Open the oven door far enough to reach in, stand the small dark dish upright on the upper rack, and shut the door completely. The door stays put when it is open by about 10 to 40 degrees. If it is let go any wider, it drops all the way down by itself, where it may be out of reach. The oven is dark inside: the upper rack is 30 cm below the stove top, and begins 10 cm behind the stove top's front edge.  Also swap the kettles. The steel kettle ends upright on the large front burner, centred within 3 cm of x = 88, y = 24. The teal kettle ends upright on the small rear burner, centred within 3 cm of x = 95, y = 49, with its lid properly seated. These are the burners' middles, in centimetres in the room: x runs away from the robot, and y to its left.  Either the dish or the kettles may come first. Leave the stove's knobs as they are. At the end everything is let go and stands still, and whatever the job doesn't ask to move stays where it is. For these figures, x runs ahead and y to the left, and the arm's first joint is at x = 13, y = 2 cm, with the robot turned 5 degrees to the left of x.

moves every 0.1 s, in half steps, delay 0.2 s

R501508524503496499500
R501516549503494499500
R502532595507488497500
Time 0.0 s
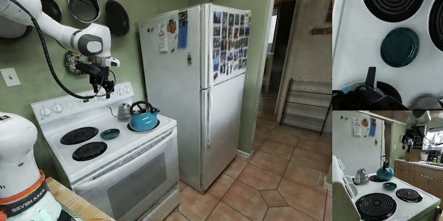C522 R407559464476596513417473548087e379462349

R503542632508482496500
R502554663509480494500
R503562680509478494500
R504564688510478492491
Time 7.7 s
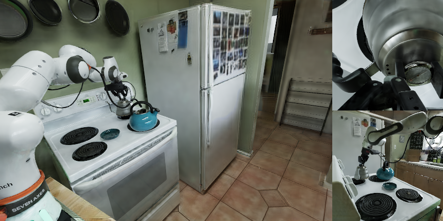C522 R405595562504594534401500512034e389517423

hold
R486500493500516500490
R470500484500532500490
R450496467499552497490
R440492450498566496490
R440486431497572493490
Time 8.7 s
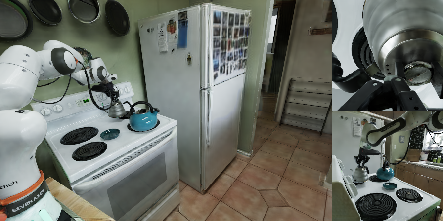C522 R391595555515594530415497552034e376508419

R468508400496580492490
R473518410496570492490
R481522425496560492490
R494528448498540492490
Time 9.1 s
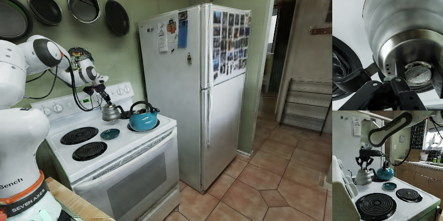C522 R383597543524595521441497581034e367502415

R508534467498526492490
R516530479498514492490
R517526492499508490490
R516522501501504491490
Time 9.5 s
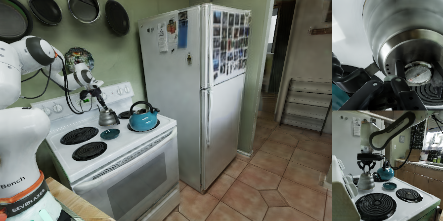C522 R379603535527595514458498591034e363501413

R512522508502502489490
R512514511502502489490
R512506511502502489490
R511504509501502491490
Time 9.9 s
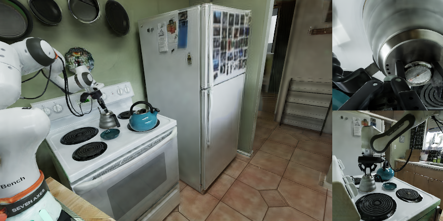C522 R380607534528595513460499592034e362501414

R511504509501502491490
R511504509501502491490
R511504509501502491490
R511504509501500491490
R506502509502500494490
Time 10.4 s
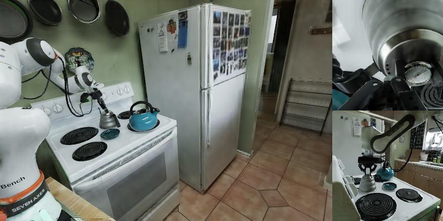C522 R380607534528595513460499592034e362502414

R503502509
R502500508
R501500506
hold
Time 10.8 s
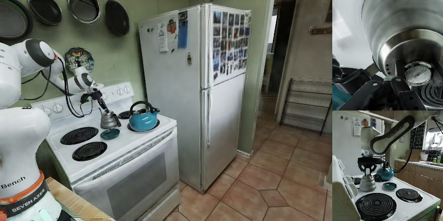C522 R381608535531594514460500592034e361503414

hold
hold
hold
R501500498500500500520
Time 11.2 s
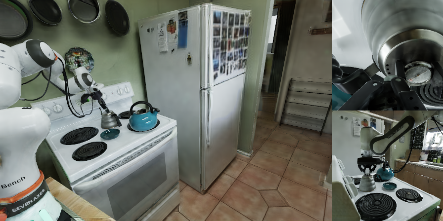C522 R381608535532594514460500592034e361503414

R501500498500500500520
R501500498500500500520
R499502497500500500514
R498502496497500501505
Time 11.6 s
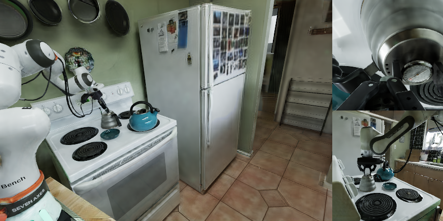C522 R381607535532594514460500592044e361503414

R498502496
R498502496
R498502496
R498502496
R498502496
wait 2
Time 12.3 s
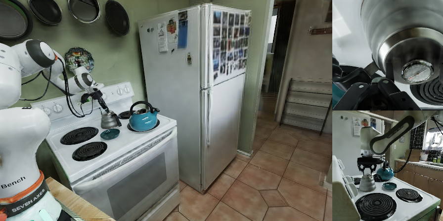C522 R381607535532594514460500592054e361503414

R492476497
R486450496
R492432487501502498500
R500422478
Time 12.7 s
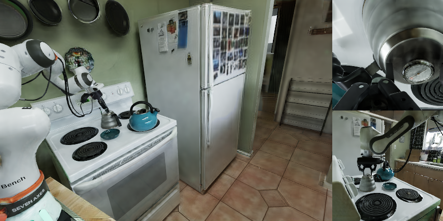C522 R381607535532594513461501592054e361503414

R534424467502510494500
R566434455501516488500
R611448442502522482500
R639460432503526478500
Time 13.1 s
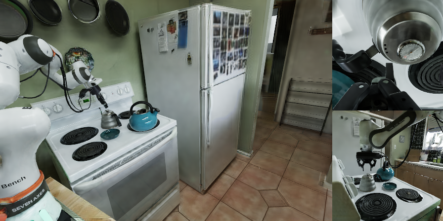C522 R382597536534593513462501593054e362500412

R655464423504530476500
R660462419506530477500
R655452416507530478500
R650446415507528478500
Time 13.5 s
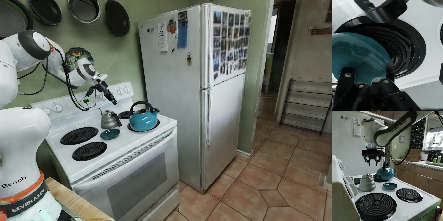C522 R404591530547588509475504597054e363496410

R637444418509526479500
R627446421509524482500
R598460433509520487500
R574472444508514491500
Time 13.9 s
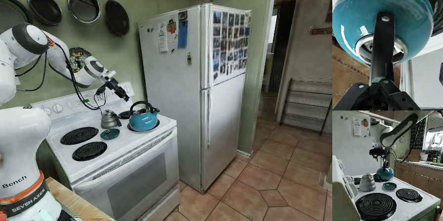C522 R429583521560580502491504599054e366492408

R537486460507508497500
R509496472506502502500
R493500481505498503500
R489500483505498503500
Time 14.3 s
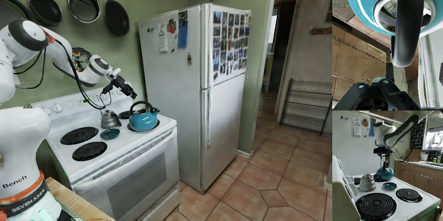C522 R442578514566575498500503600054e367490406

R491500484505498503500
R494498484505498503500
R497500483
R498504482
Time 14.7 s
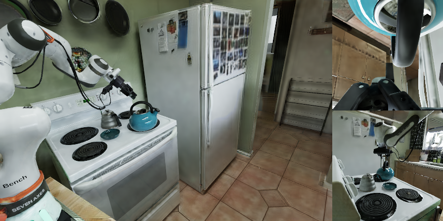C522 R441578514566575499499501600054e367490406

R499506487
R500506493
hold
hold
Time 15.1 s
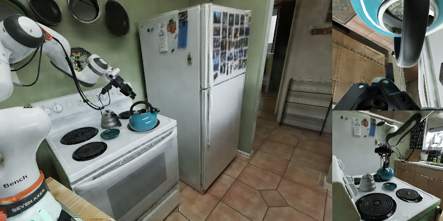C522 R441578512564576501499500600054e367487404

R501500506
R501500506
R504498505
R504500505
R504500505
R504500505
R504500505
R504500505
R504500505
R504500505
R502500504
R502500504
hold
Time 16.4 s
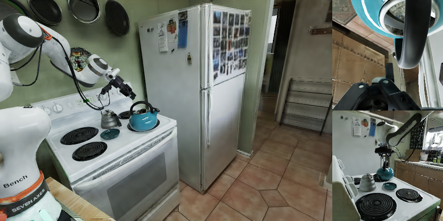C522 R441578512564577501499500600054e367487403

hold
hold
hold
hold
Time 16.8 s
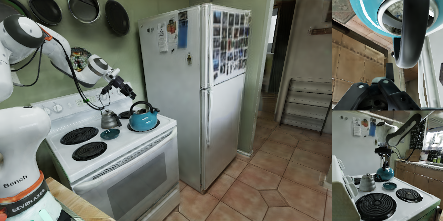C522 R441578513565576501499500600054e367488404

hold
R511514498
R523530501
R535544502
R540556508
R535556512
R528552512
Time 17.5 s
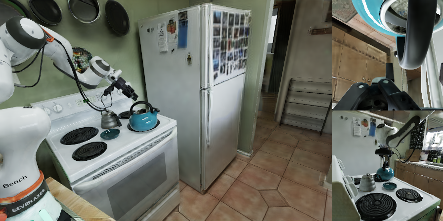C522 R445581512566575499500501600054e368489405

R518542512502496504500
R511532512503496507500
R501522513503496507500
R495514511503498507500
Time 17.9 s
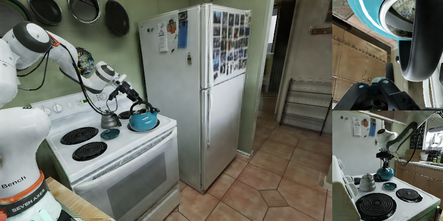C522 R451588512567574499500501600054e369493409

R491510511503498507500
R489508509503498507500
R490508508503498507460
R490508508503498507460
